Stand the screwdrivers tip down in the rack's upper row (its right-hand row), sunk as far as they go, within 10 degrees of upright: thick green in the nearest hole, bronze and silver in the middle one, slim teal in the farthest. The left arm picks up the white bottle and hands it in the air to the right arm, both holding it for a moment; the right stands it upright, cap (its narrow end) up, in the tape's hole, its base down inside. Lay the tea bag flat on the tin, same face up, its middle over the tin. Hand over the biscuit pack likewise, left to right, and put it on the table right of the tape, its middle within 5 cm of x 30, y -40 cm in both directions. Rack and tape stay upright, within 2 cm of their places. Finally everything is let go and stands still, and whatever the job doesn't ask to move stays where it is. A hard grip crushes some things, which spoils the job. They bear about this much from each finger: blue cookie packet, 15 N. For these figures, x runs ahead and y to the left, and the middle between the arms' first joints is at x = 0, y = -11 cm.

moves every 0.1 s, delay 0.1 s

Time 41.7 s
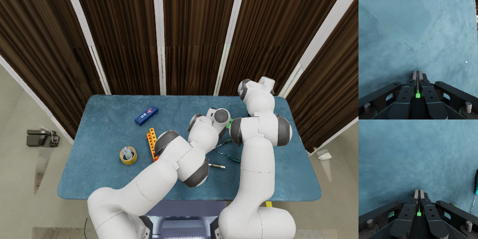C557 R604782410476584452463446424001e575671344 L570781427522586547537448577002e502673318

R491514509 L518515504
R488514510 L519516503
R486514511 L520518503
R484514512 L521519502
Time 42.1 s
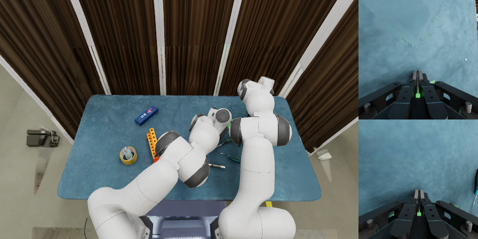C557 R603782410476584452463446424001e575671345 L572781427522586546537448577002e502674317

R483513513 L521521503e513531498
R483511515 L522521503
R484512514 L521522503
R486512513 L518524504
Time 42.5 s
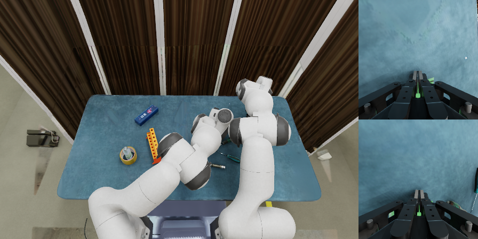C557 R601782411477584451463446424001e574671345 L574781426522586547536448578002e504675317

R490512511 L516524505e507531504
R492512511e499513505 L516524505
R493512510 L515526506e507531504
R493513510 L516525506
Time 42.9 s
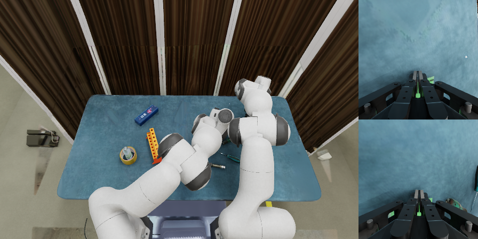C557 R601782411478584451463446424001e574671345 L574781426522586546536449578002e504676316

R500500500500500500499 L500500500500500500499
L500500500
hold
hold
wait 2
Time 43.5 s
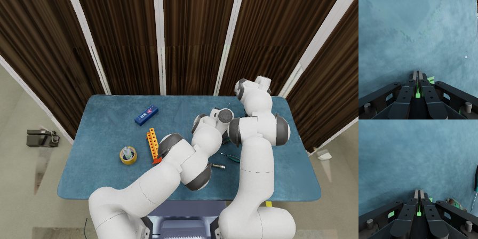C557 R601782411478584451463446424001e574671345 L574781426522586546536449578002e504676316

hold
hold
hold
hold
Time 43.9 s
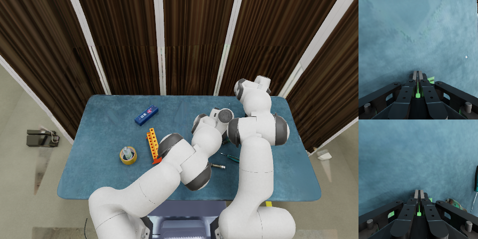C557 R601781411478584451462447424001e573671345 L574781426522586546536449578002e504675316

hold
hold
hold
hold
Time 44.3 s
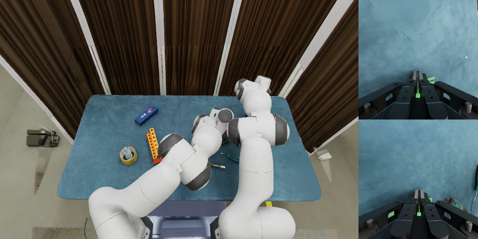C557 R600781411478584451462446424001e573671345 L574781426522586546536449578002e504675316

R496501502 L504499498
R492500504 L508499495
R489500506 L512498493
R485500508 L515498490
R485497508 L515495490
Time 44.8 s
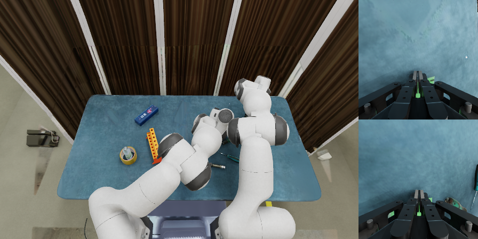C557 R600781411478584451463446424001e573671345 L574781426521586546536449578002e504675316

R486495508 L515493490
R486495508e497500500 L515493490e506499491
R485488508 L514486490
R483482509 L512480491
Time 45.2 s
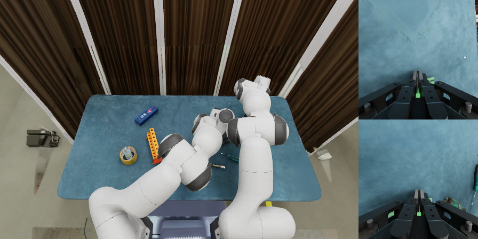C557 R600781411478584451463446425001e573671345 L574780426521585547536448578002e504674315

R478471509501502500499 L507471491499503499499
R473463510501503500499 L502465491498504499499
R464458510501505500499 L493461492498506500499
R456456509501507500499 L486460493498508500499
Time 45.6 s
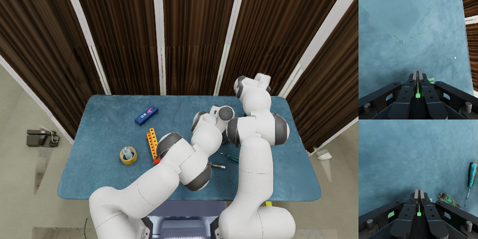C557 R596773412477584451462446425001e571667343 L571770428522585549536447577002e501668315

R448461509501509500499 L478466493497509500499
R442467508501510500499 L473473493497510500499
R452477506501509500499 L481483490497509499499
R450483506500509501499 L480490490497510499499
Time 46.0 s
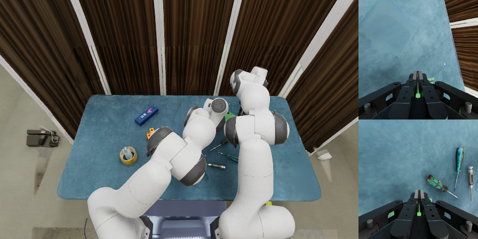C557 R586765413475584452459446427001e568662341 L561762431523586547540448575002e495660316

R448486506500509501499 L479493491498510499499
R455489506501509501499 L485496492499509498499
R449490508501509501499 L481497494499509498499
R445491509502509500499 L477499496499509498499
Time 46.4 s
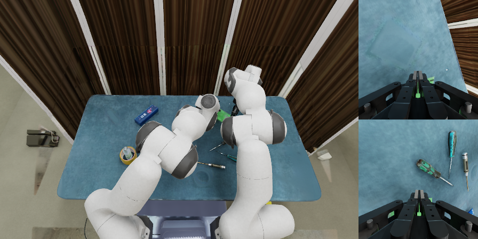C557 R575763413473583452455445430001e563660340 L551761432526586544546449573002e486654320

R450492510502508500499 L482499496499508498499
R447493511503509500499 L478500497499508498499
R445495513503510500499 L476500498500508498499
R451495513503509500499 L482500496500508498499
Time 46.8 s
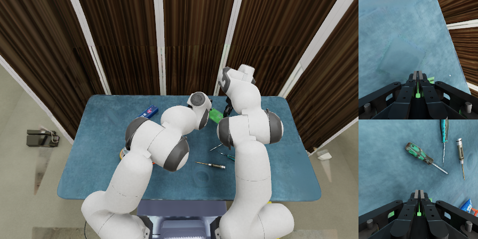C557 R564762414471583452452444433001e560659339 L541761433528586542549449571002e479651323

R448495513504509500499 L478500497499508498499
R446495514504510500499 L476500498499508498499
R451495514504509500499 L481500497499507498499
R448495515504510500499 L478501498499507498499
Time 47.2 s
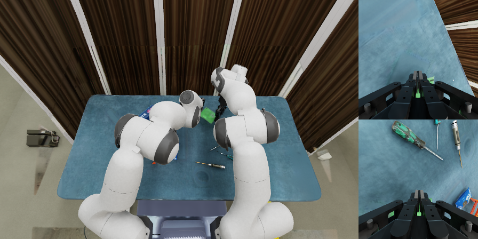C557 R551762415468583454448444436001e556658338 L529761436530586541554449567002e470648326

R446495515504510500499 L476501498499508498499
R452495515504509500499 L482501497499507497499
R449495516504510500499 L478502498499507497499
R446494516504510500499 L476502498499508498499
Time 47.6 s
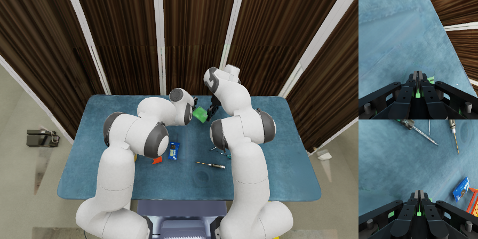C557 R541762416466583455445444438001e553657337 L521761437532586539557449565002e462647328

R452494516504510500499 L481502497499507498499
R449494517504510500499 L478503498498507498499
R446494517504510500499 L476503498498508498499
R453494517504510500499 L481503497497507498499
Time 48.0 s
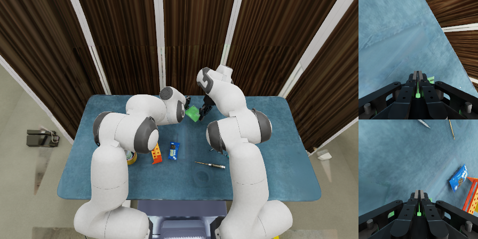C557 R530762417464583457442444441001e550657336 L510761439534586539560449561002e454646330

R449493517504510500499 L478503497497507497499
R447493518504510500499 L475503497497508497499
R453493518504509500499 L480503496497507497499
R450493520504510500499 L477504497497508497499
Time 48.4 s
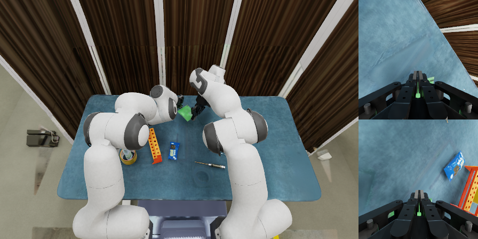C557 R518762417462583459439444444001e547657335 L500761441536586537563449558002e447646331

R448493521504510500499 L474504499497508498499
R454493522504510500499 L480504498497507497499
R451493523504510500499 L476504499496507497499
R448494524504510499499 L474504500497508497499
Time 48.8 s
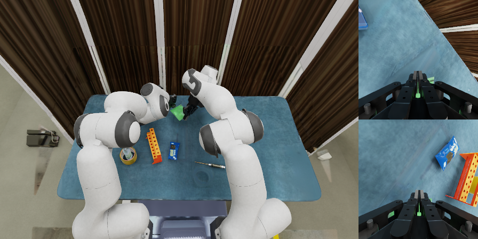C557 R507761418460583461436444448001e543657334 L490761442537586535567449555002e440645331

R455496525504509500499 L479504500497507497499
R451497526505510500499 L477503502497508496499
R448499528504510500499 L475503504497508496499
R455500528504510499499 L481503504497507496499
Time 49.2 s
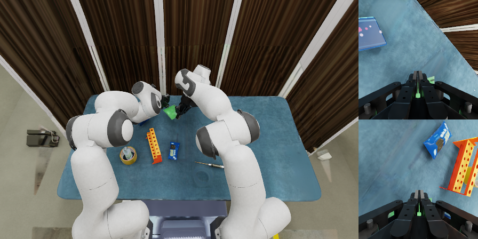C557 R494759418458583463433444452001e540658334 L478761443538587532570451551002e434645330

R451501529504510499499 L477504505497507496499
R448502530505510499499 L475505506498508495499
R454502529505510500499 L480505506498508495499
R450502530505510500499 L477506507498508495499
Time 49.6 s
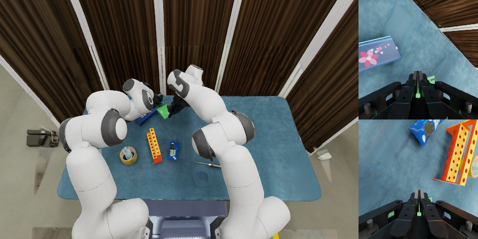C557 R484759419457583465430444455001e537660334 L468760444539587530573451548002e429645330

R447501531504511500499 L475507508497508495499
R454500531504510500499 L481507507497508495499
R450501532505511500499 L477509507498508495499
R447502532505511501499 L474510508498509495499
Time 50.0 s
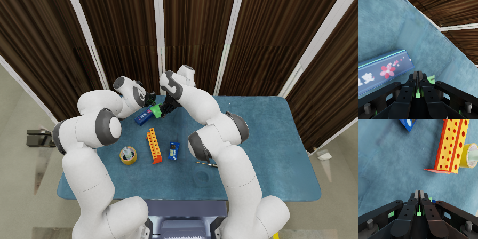C557 R471759420456583466427445459001e533665334 L457760446540587528575451544002e424647330

R456503531505510501499 L481510506498508495499
R456505531505510501499 L481514505497508495499
R459508531505510501499 L483516505498508495499
R466507531505510501499 L490515504498507496499
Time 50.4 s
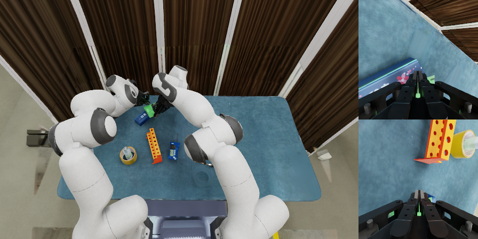C557 R463760421455583468426445462001e530668335 L450761448542587526577451541002e421649330

R469510530506509501499 L492519503498507496499e491519512
R473512530506509501499 L495521502497506496499
R476510529506508502499 L497521501497505496499
R480511528506508502499 L500522500497505496499
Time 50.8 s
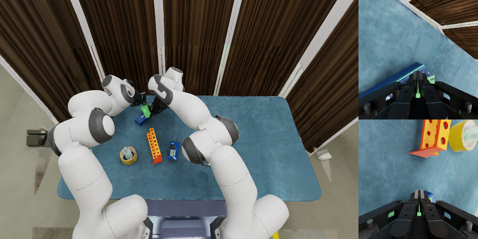C557 R458764422455584469424446464001e528672335 L445764449543587525578451539002e418651332

R483510528505508502499 L503522499497504496499
R485509527505507502499 L505522498497504496499
R485506527505507502499 L505520498497504496499
R486505527506507502499 L505520497497503496499
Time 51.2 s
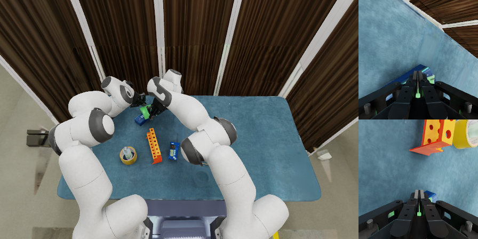C557 R457767422455584469424446464001e527675336 L445767449543587525578450538002e418654333

R486505527506507502499 L505520497497503496499
R486504527506507502499 L505519497497503497499
R486503527506507503499 L505519497497503497499
R486501527506507503499 L505518497498503497499
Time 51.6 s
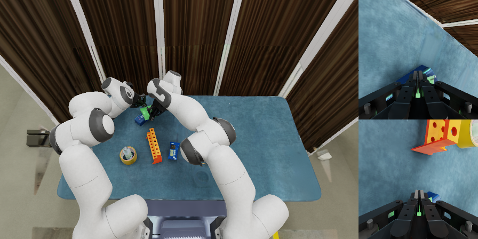C557 R457770422455584469424446465001e527677336 L445769449544587524578450538002e417655334

R486499527506506503499 L505516497498503497499
R487498527506506503499 L505515497498503497499
R487497527506506503499 L505513497498502497499
R487496527506506503499 L505513497498502497499
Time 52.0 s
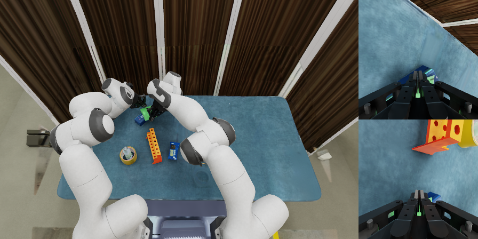C557 R456771422455584469424446465001e527677336 L445769450544586524578450537002e417656334

R487496527506506503499 L505513497498502497499
R487496527506506503499 L505513497498502497499
R487496527506506503499 L505513497498502497499
R488496527506506503499 L505513496498502497499
R488496527506506503499 L505513496498502497499
R488496527506506503499 L505513496498502497499
R490495522506506503499 L503510500498502497499
R493494516506506503499 L500507505498502497499
R499488505506506502499 L496494511497502497499
R505482492506506502499 L493483517497502497499
R506481489505505502499 L492484516497501498499
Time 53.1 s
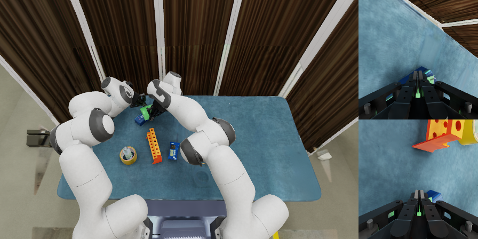C557 R456770423453584473423446466001e527673335 L445766451546586522578449536002e417655334

R512468480502505501540 L489475517496498500540
R519459473499506501540 L486467515495494501540
R530459475496510500540 L485466507493491502540
R540462478493513499537 L484468498492489503540
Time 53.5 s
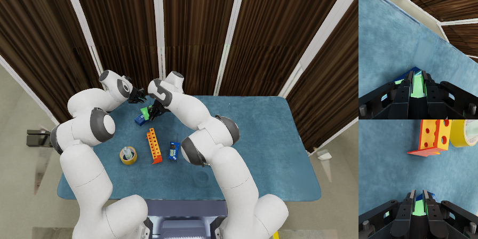C557 R461761418451583474422445470027e529663331 L443757454545587520576451542029e419653333

R538471482493514498528 L486477494493490503540
R541483483492514498519 L486485488493490503540
R543491483490515498510 L486491482493489503540
R546496484489515498500 L485493477492489503533
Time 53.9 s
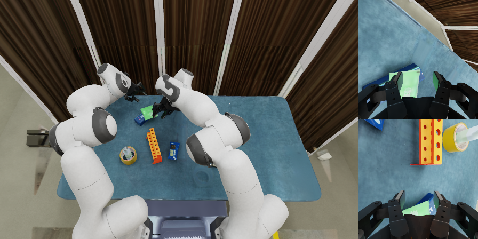C557 R472756416450583475418445481050e533654327 L442752452541589519574455551061e421649331

R537497487491513498500 L487495481494491502524
R537496487491513499500 L487493480494491502515
R538494487490513499500 L487492479494490503506
R542494486489514498500 L486491477493489503500
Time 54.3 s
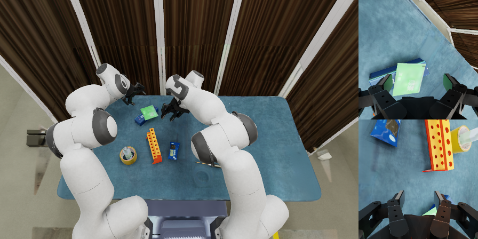C557 R484758414449582474416446495050e537650326 L440750446538591517570460560085e423644327

R535493488491512499500 L488492481495491503500
R537494489491512499500 L488491480495491503500
R538494488490513499500 L488491479494490503500
R542495487489514498500 L487491478494489503500
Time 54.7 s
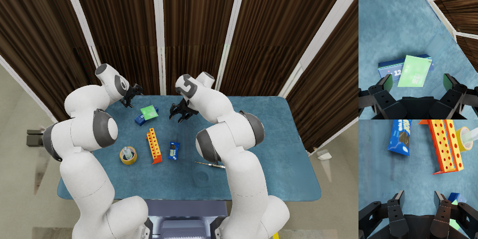C557 R496758412447581473415448508050e541648326 L438748440534593515565465567085e425640323

R534495489490512498500 L488492482495491503500
R535494489490512498500 L488491481495491503500
R537495489490512498500 L488491480495490503500
R541495489489513498500 L488490478495489503500
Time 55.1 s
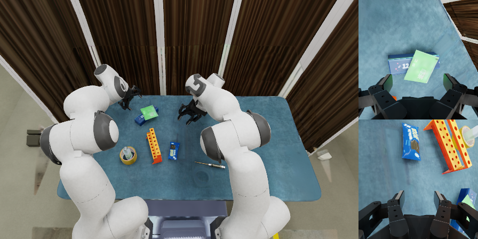C557 R508758410446579472416451522050e545646326 L436746434530594514560470575085e427636319

R535495490491511498500e520491497 L490491482496491502500
R537495490490512498500e520491498 L490490481496491503500
R538496490490512497500 L489490481495490503500
R542496488488512496500 L489489479495489503500
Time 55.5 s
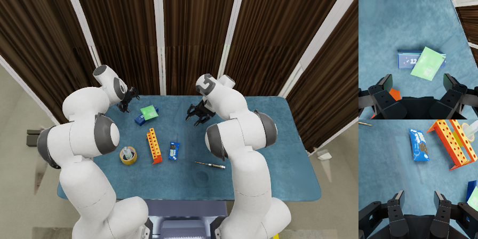C557 R520759409443577472419453535050e549645326 L434744428526596512554475581085e429633314

R535496489490510496500 L490491483496491502500
R538496489490510496500 L490490482496490503500
R541497488489510495500 L490490481496490503500
R545497487488511495500 L490489479495489503500
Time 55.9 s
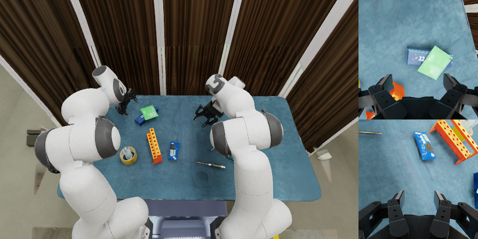C557 R531759407441576472423458547050e553645327 L432742423522597510547480586085e431630310

R538497489489509496500 L491490483496491502500
R539498490489509496500 L491489483496490503500
R541499490488509495500 L490489482497490503500
R546501489487510494500 L490489480496489503500
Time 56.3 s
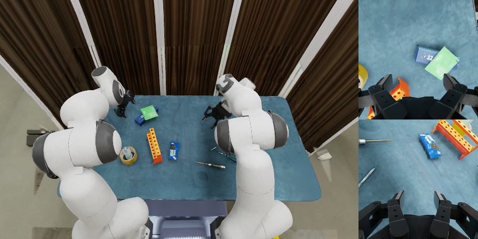C557 R543759405440574471427464558050e557644328 L430740417518598508539485591085e433627305

R538502491489509495500 L492490484497491503500
R540504492489509495500 L491489483497490503500
R542505492488509494500 L491489482497490503500
R547506492486510494500 L491488480497489503500
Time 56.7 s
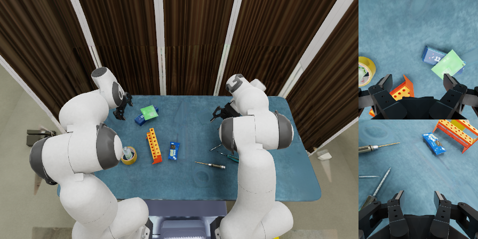C557 R556759403438573471434472569050e561645329 L428738411514599506530490595085e435625300

R539505494488508495500 L492489484497491502500
R542505496487508495500 L492489483498490503500
R544505497487508494500 L492488483498490503500
R549506497485509493500 L491488481497489503500
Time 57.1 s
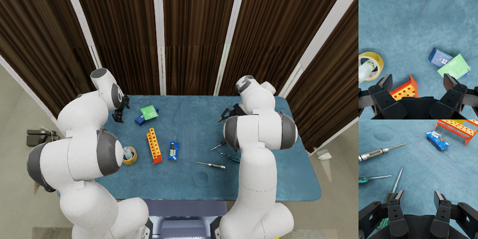C557 R566759400437571470440478577050e564646330 L427736406510599505522493597085e436623296

R541506498487507494500 L493489484498491503500
R539510497487507494500 L491487482498489503500
R536513496487507494500 L491487480498488504500
R533515495487506494500 L491487479497488504500
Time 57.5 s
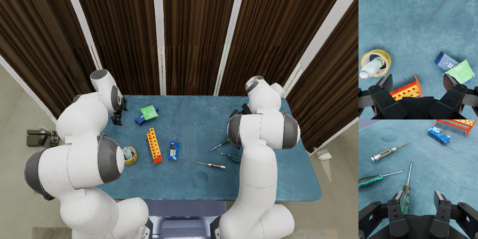C557 R577760399436570470447487584050e568649332 L425734400506600503513496599085e438621291

R524518494489505495500 L492487481498489503500
R515519494491503495500 L493488484498490503500
R508519495492501496500 L493489487499492502500
R504517496493501496500 L493491490499493502500
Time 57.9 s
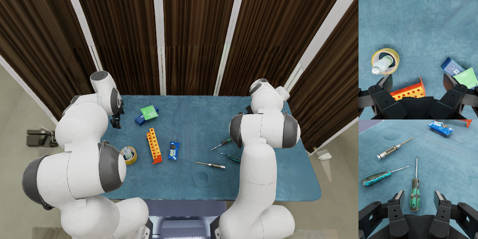C557 R582765396435569468451494587050e570652335 L423731393501600500503499600085e440620285

R503514498494501496500 L494492493499494501500
R501512499495501496500 L495493496500495500500
R499511500496500497500 L495494497500496500500
R497511500497500497500e491508506 L495494498500497500500
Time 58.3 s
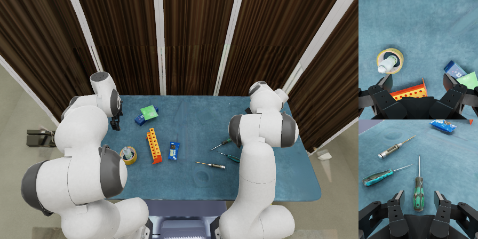C557 R582768395436569467451496587050e569654336 L423730391500600500499500600085e441620283

R496512500497500497500e490508506 L495494498500497500500
R497511500498500497500 L495494500
R498509500498500498500 L495494502
R500507500 L496495503
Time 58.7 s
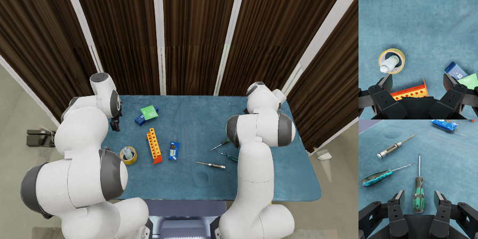C557 R581769395437569466450498587050e568655336 L422730390500600500497500600085e441619282

R502505500 L496495504
R502504500 L496496504
R502504501 L496496504
R501504501 L497496504
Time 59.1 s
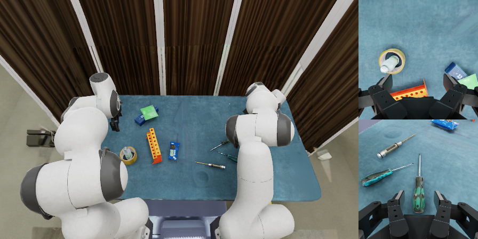C557 R581770394437569466451498587050e567655337 L422730389500600500497500600085e441619281

R501503501 L498496504
R500502502 L500497504
R500501502 L501498503
R500500503 L501500502
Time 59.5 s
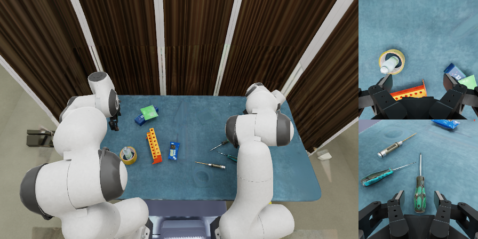C557 R581771394437569465451499587050e567655337 L421728390500600500496500600085e441619281

R501500503 L501501502
R501500503 L501502501
R502500502 L501502501
R501501502 L501502501
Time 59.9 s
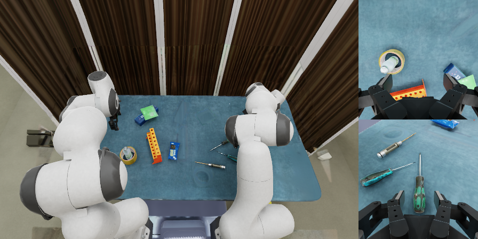C557 R581770395437570465451499587050e567656337 L421728390500600500496500600085e441619281

L501502501
L501502501
L501502501
L501502501
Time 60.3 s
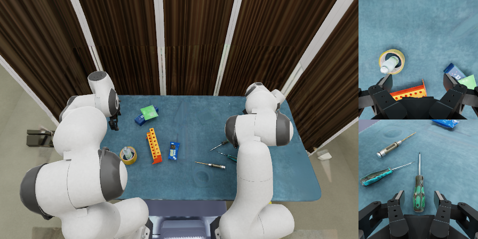C557 R581771395437570465451499587050e567656337 L421728390500600500496500600085e441619282

L501501502
L501500502
L501499502
hold
